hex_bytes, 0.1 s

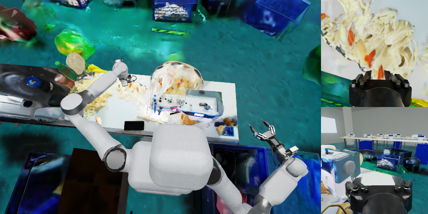R 611 940 217, -39 26 88, 91 -1 41, 88. L -265 1120 604, -7 96 26, -96 0 -27, 35. Camera 1155, 1 95 32, 100 -1 0

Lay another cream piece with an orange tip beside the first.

8008008008008008000007FD7F67E68007F97FCB9B
